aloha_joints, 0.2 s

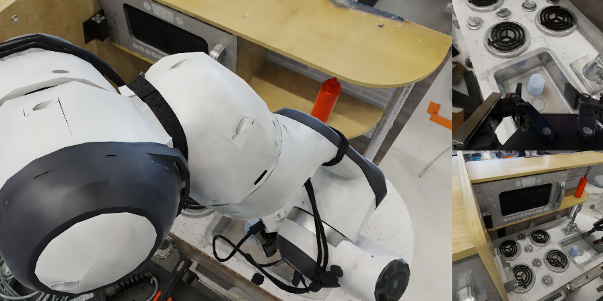R joints -17 56 -18 -100 72 119 29, 555 -188 93, 28 64 -72, 91 -41 0, 66. Camera 215 -306 897, 44 30 -84, 56 -83 0
[-0.290, 0.969, -0.310, -1.747, 1.253, 2.070, 0.505, 0.75]

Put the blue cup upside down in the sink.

done
